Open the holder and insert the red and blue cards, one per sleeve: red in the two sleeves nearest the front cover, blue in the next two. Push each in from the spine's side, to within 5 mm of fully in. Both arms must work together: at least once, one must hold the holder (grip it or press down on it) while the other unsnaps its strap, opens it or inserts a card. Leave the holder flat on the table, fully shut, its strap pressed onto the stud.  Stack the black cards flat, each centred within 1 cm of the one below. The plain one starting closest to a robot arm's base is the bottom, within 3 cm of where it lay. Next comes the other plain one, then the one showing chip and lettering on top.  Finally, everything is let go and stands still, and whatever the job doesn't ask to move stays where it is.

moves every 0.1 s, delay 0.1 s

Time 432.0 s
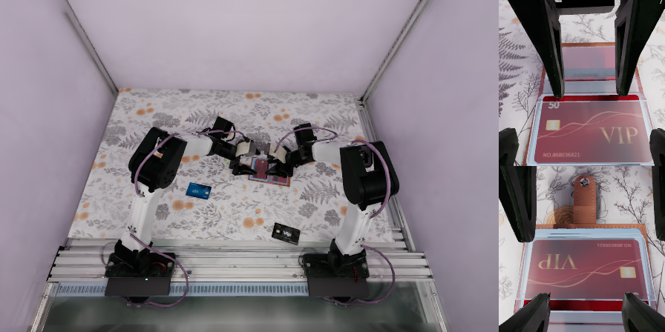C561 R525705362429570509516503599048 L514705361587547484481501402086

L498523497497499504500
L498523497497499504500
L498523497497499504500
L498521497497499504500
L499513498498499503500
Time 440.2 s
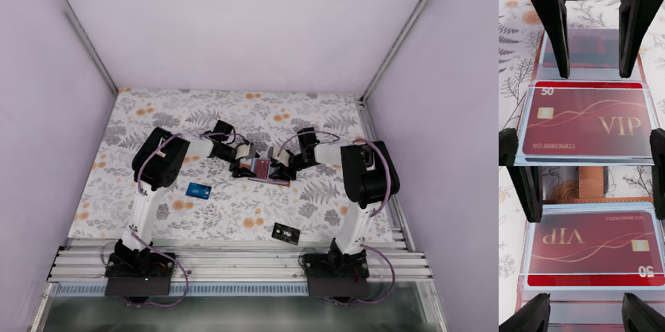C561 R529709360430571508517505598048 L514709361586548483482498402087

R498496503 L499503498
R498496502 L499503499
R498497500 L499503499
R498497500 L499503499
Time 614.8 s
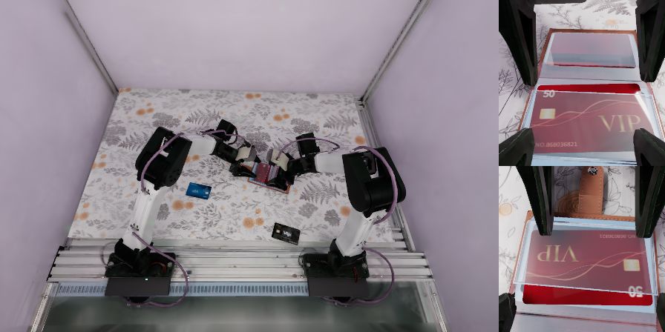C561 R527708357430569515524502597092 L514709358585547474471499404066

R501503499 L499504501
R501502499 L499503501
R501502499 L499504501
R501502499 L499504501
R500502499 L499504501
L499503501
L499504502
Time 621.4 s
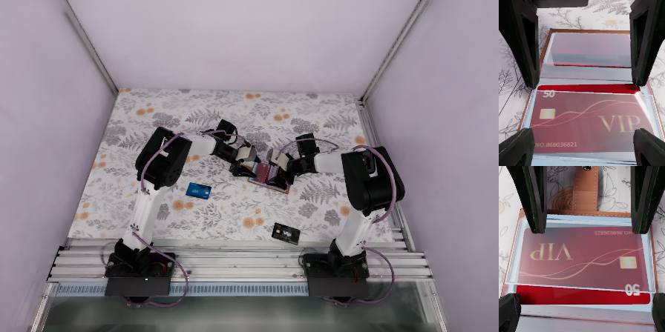C561 R527708358430570517526503597084 L514709358585547474471499404066

R499500498 L499504502
R499500497 L499504502
R499500497 L499504502
R499500497 L499504501
R499500497 L499504501
R499500497 L499504501
R499500497 L499504502
R499500497 L499503502
R499500497 L499504502
R499500497 L499504501
R499500497 L499504501
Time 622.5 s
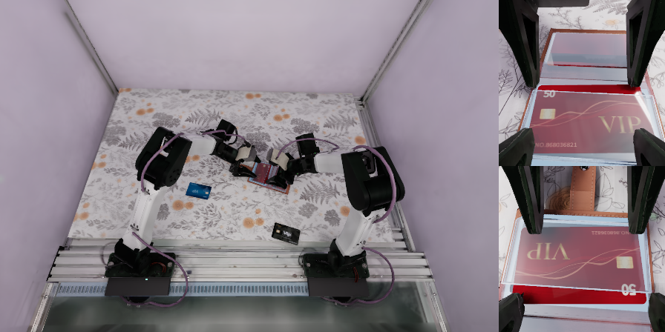C561 R527708358431570517526502596081 L514709358585547474471499404066

R499500497 L499503502
R499500497 L499504502
R500501497 L499504502
R500501497 L499503501
R500501498 L499504501
R500501498 L499503502
R500501497498499500512 L499503502
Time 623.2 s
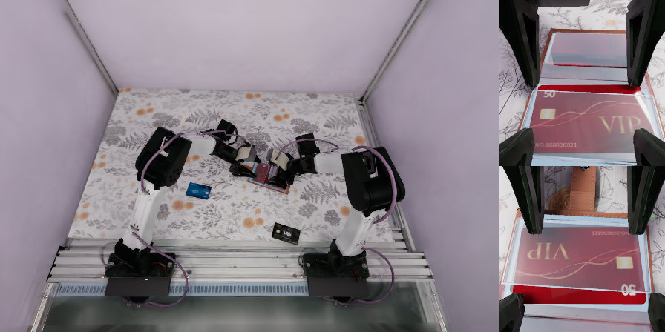C561 R527708358431570518526501596081 L514709358585547474471499404066

R500501498498499500512 L499504502
R500501498498499500509 L499504501
R502500502 L499503502
R502500502 L499503502
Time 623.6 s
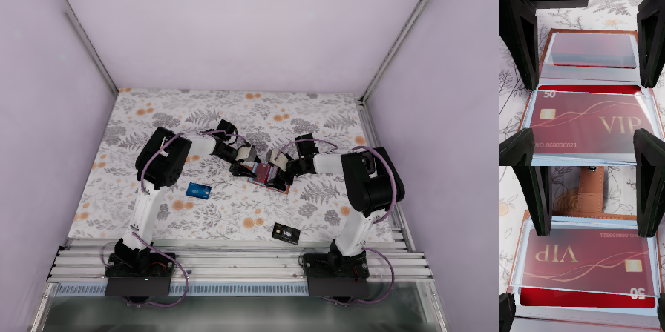C561 R526708357430570516525503597093 L514709358585547474471499404066

R502500502 L499504502
R503496502500501500500 L499504501
R504491502 L499503501
R504487502500502501500 L499503501
R505482504 L499504502
R504483504 L499504502
R503486504 L499504502
R502489508503502500500 L499504502
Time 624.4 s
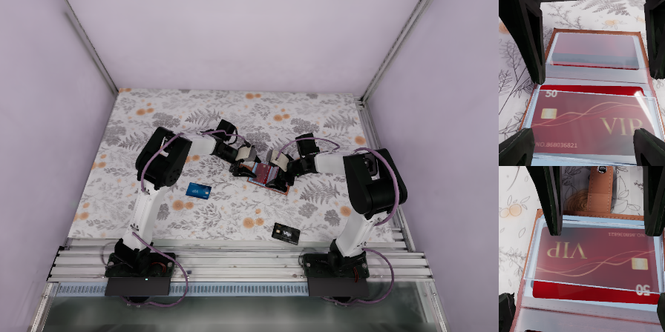C561 R527707355430570513524506597093 L514709357585546474471499404066

R502490511504503500500 L499504502
R502490512505503500500 L499504502
R503490514505503500500 L499504502
R502490513505503500500 L499504502
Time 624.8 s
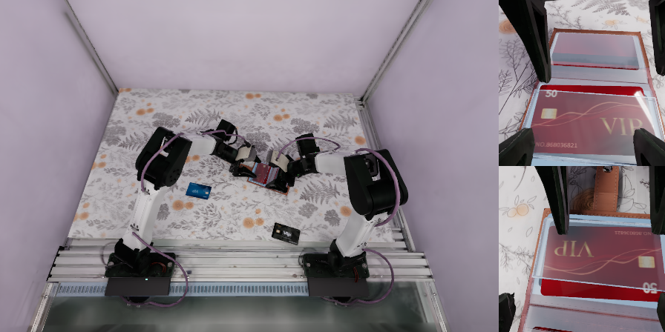C561 R527706354430570512524507597093 L514709357585546474471499404066

R502493512504502500500 L499504502
R503497509503502500500 L499504502
R503500507502502499500 L499503502
R502501504 L499504502
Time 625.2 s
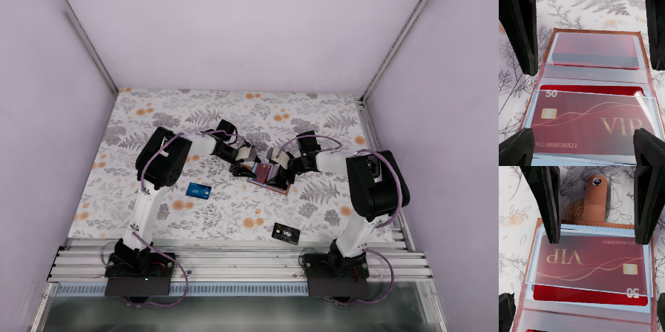C561 R527704356430569515525504597093 L514709357585546474471499404066

R501502502 L499504502
R501502501 L499504502
L499504502
L499504501
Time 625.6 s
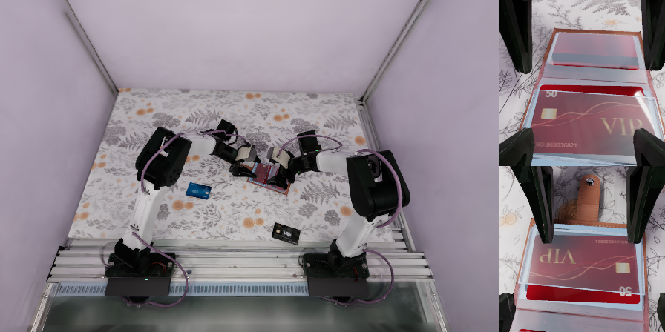C561 R527704357430570517526503596093 L514709357585546474471499404066

L499504501
L499504502
R499503499500501500500 L499504502
R498506499 L499504501
R498508498501502500500 L499504501
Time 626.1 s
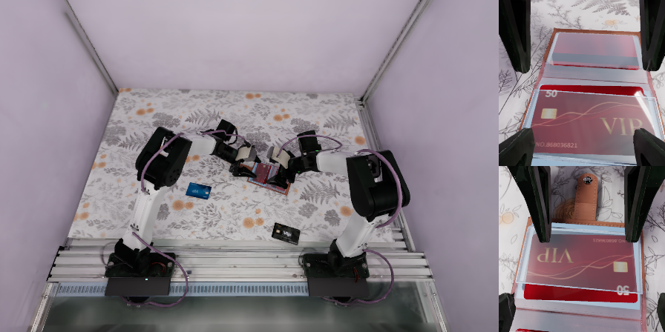C561 R527704358431570518527502596093 L514709357585546474471499404066

R499511496 L499504502
R500512494 L499504502
R500511492 L499503502
R499510492 L499504502
